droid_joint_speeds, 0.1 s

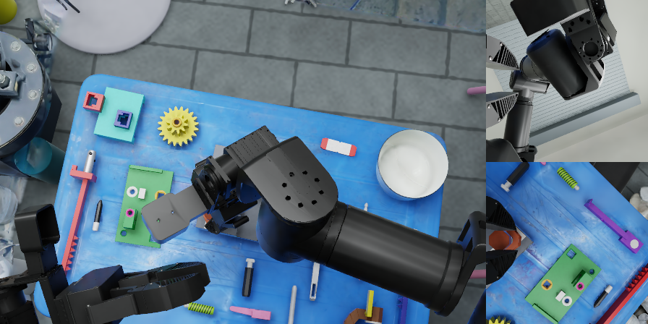R joints -34 -17 73 -96 39 34 79, 300 54 99, -14 21 -97, 83 55 0, 22. L joints 36 32 1 -123 71 45 -55, 192 53 334, 19 -95 25, -39 16 91, 26. Camera 172 0 1089, 21 0 -98, 1 -100 0

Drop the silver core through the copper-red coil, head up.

[0.02, 0.02, 0.01, 0.10, -0.01, -0.06, -0.08, 1.00, 0.00, 0.00, 0.00, 0.00, 0.00, 0.00, 0.00, 0.72]
